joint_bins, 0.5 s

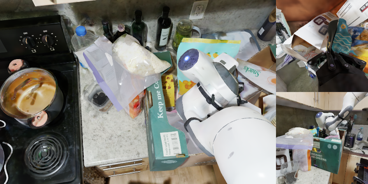R joints 1 17 -5 -113 -53 127 37, 621 -172 236, 10 -66 -74, 15 75 -65, 7. Camera 217 167 1011, 44 3 -90, 9 -100 1

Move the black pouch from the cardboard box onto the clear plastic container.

128 128 128 128 128 128 128 19
